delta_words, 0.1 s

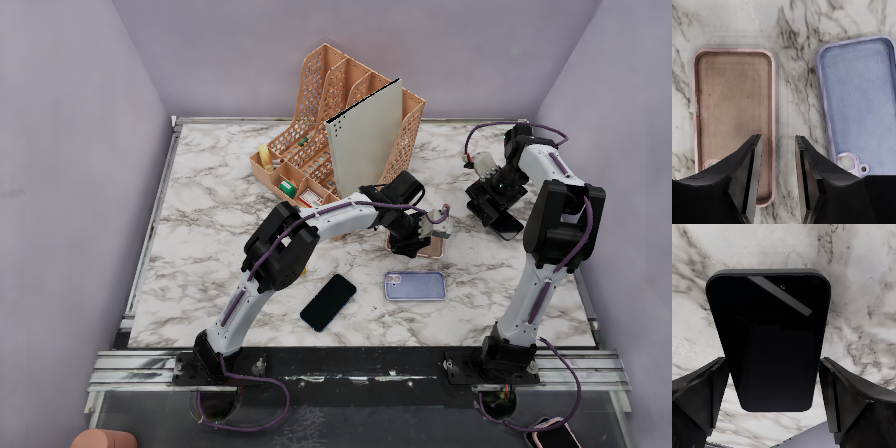R 426 902 555, -10 99 10, 78 1 62, 72. L 205 907 452, 68 72 -14, -17 -3 -98, 26. Camera 958, 1 87 50, 100 -1 0

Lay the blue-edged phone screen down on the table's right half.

R left 44 up 10 near 1 tipaway 2 ccw 10 close 14 L left 13 up 39 near 8 ccw 4 tipleft 1 open 1
